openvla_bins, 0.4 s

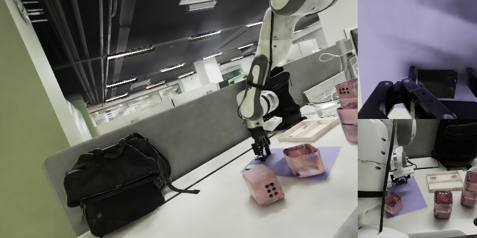R 431 188 871, 35 93 6, -69 31 -65, 66. Camera 399, -36 -93 -7

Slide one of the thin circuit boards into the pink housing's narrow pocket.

128 128 127 127 127 128 181
